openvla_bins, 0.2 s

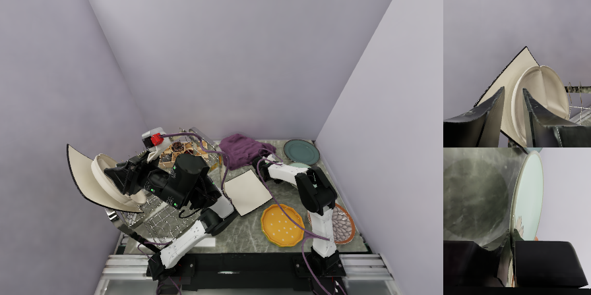R 369 163 921, 79 -4 61, 46 -60 -65, 6. L -260 50 406, -87 -50 7, 27 -34 90, 28. Camera 880, -3 -67 -74

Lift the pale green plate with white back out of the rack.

128 128 128 129 127 128 0 129 128 128 129 128 128 80
